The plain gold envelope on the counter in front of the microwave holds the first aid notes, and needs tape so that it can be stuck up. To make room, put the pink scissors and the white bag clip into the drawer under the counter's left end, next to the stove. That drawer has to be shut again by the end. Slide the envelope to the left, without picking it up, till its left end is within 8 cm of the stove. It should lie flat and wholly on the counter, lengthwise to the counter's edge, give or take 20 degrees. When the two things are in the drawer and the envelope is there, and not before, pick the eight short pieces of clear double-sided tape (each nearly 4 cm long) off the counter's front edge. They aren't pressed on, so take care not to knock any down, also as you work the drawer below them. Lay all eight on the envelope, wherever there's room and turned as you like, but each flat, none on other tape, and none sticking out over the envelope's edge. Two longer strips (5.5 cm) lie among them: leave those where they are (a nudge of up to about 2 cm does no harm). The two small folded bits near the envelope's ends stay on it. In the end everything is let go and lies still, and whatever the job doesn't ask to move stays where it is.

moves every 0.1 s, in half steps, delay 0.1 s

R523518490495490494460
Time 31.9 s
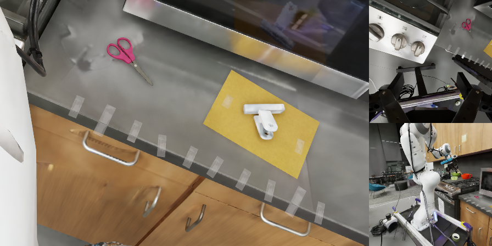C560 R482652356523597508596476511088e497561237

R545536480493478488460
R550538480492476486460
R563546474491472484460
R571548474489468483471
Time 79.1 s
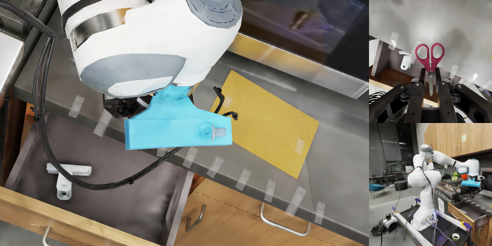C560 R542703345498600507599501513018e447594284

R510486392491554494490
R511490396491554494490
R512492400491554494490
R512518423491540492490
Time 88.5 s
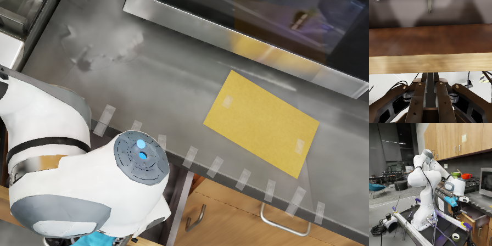C560 R530739297494599486595501469013e442603286

R536510593538498487500
R538510602541498484500
R542510611543496484500
R539508601536496485500e500532530
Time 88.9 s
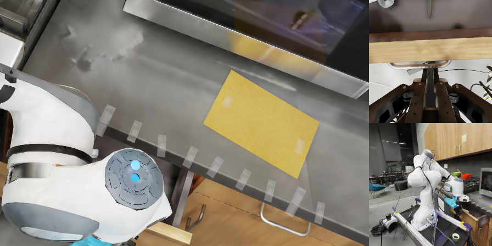C560 R532740306499600504595502468013e441603286

R542508611539494483500e498540534
R544508620544494482500
R540508605538494484500
R542508611538494484500
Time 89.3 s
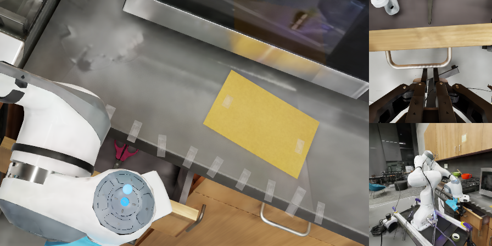C560 R535741317505597523595503468013e441605288

R542508611537494482500
R539508598531494484500
R539508594529494485500
R537508588526492488500
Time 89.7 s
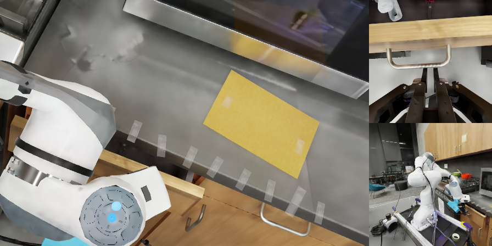C560 R538741327511592538594502467013e440610290

R536506583524492489500e501554534
R530506570520492490500e505542534
R530506565514492492500
R527504562510492493500
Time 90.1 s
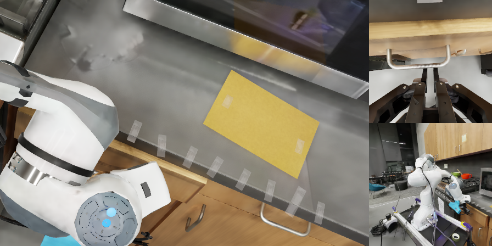C560 R540741333513589544594502467013e439613291

R528504559508492494500
R526504553508492494500
R524502552507492492500
R524502552505492494500
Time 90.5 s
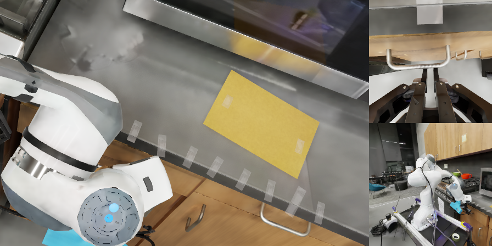C560 R541742336514588546594502467013e440614293

R526502553505492494500
R526502553505492494500
R525502549505492494500
R523502543504492495500
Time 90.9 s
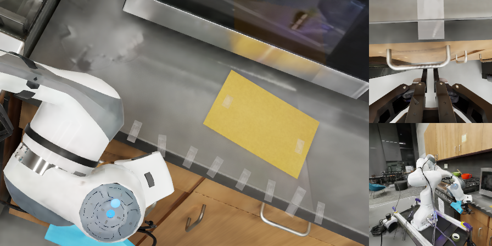C560 R542742338514588546595502467013e441615294

R522502539504492495500
R519502535504494495500
R519502535504494495500
R519502535504494495500
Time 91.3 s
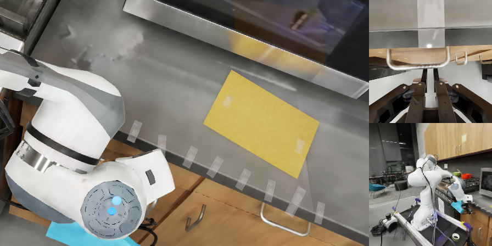C560 R542742339514587546595502468013e441615295

R519500531504494495500
R515500523502494496500
R511498514
R507496515
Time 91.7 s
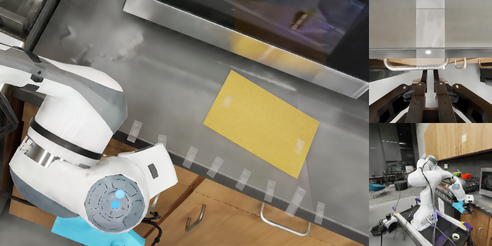C560 R544743341514587546595500470013e441617296

R505496514
R504494515
R504494515
R504494515
R500488493489500506500
R495482471473500511500
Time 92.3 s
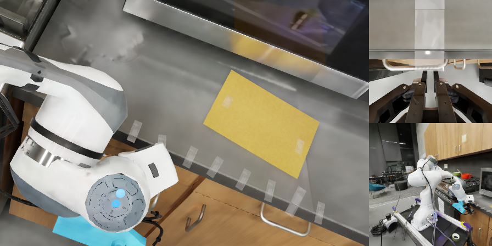C560 R544743341514588545596499471013e442617296

R490476450459502516500
R482472433453504518500
R473468428452506519500
R468466429453506521500
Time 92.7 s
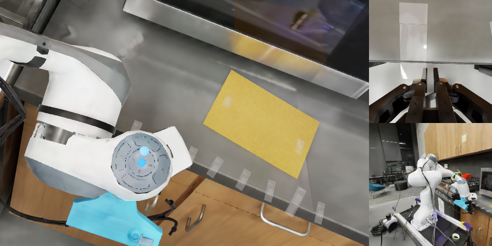C560 R546740336510596527596498473013e444613297

R478436439462508519500
R489410446469508516500
R499382458475508517500
R498370461476508518500e526408442
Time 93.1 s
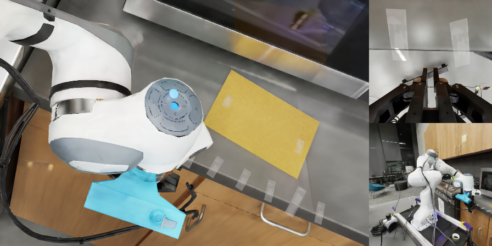C560 R549729331506600507596496473013e448603295

R514380479483508518540
R531394501491508514540
R540426520497506512540
R544450532498506511534
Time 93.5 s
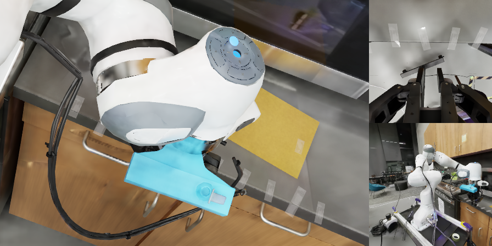C560 R557708330504600501596496472030e452595292

R545468536498506511525
R526484528498504511515
R529494528500504513506
R533504530501504514500
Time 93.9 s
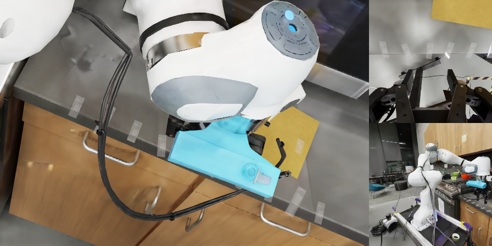C560 R570700335504600502595496470060e461593298

R544510534502502516500
R527514529502500516500
R531518531503500518500
R535520533503500518500
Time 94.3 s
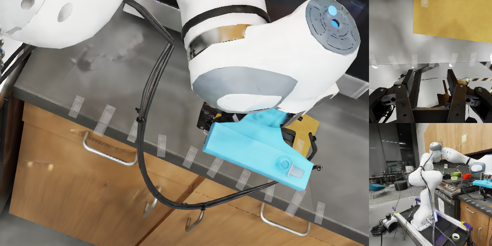C560 R581699339503600503595498468060e471593304

R543524537505498516500
R527522532504498515500
R529522535505498516500
R530522540506498518500
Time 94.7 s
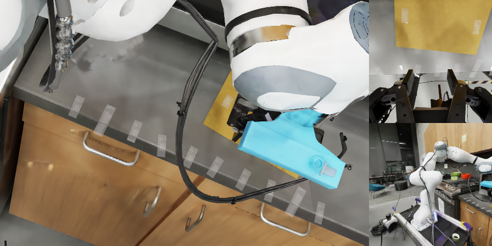C560 R591699341502600505595499467060e481594309

R540524545506498518500
R526522538505498516500
R529522538505498516500
R533524540505500516500
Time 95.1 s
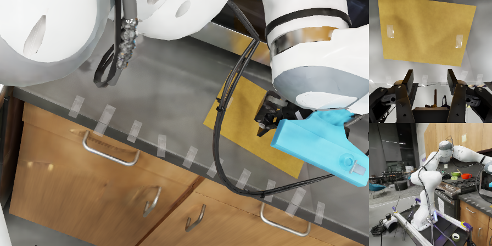C560 R602700345500600507594503467060e493595313

R542528546505500516500
R529530538504500515500
R532544539502498513500
R526554541502498513500
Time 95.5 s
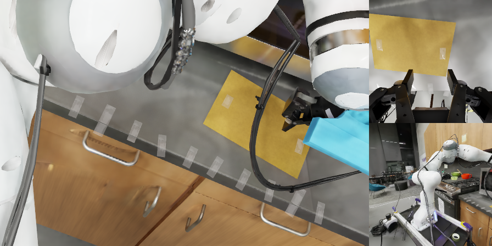C560 R613699348497599511594506466060e504597315

R521558541501498512500
R513564538500498513500
R503564533498498511500
R493562530498498511500
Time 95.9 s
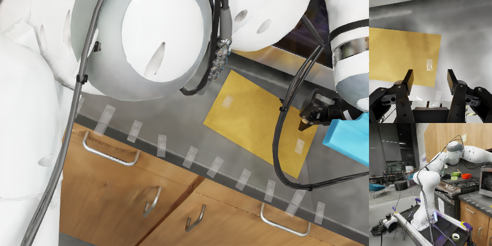C560 R622703351496599512594507466060e512602317

R485558529498498511500
R478552527498498511500
R470548523500498510500
R466548521501500512500
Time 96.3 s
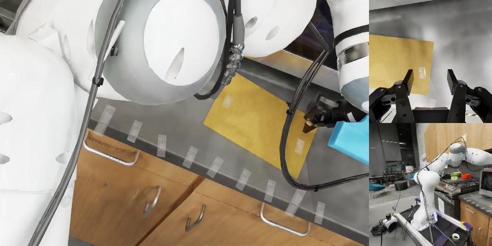C560 R626707353497599511594507467060e517606318

R462546519501500512500
R461546517501500512500
R461546517500500510500
R461542517500498510500
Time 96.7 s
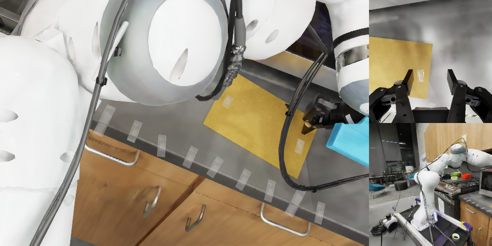C560 R626709353496599511594507467060e517608319

R461540517500498510500
R461538517502500509500
R462534516502500509500
R462532516502500509500
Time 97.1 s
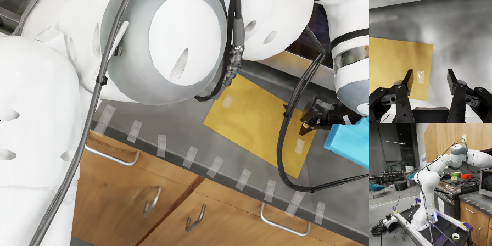C560 R626711353496599511594508467060e518609319

R461532515502500509500
R461532515502500509500
R466528511502500509500
R475518504499500506500
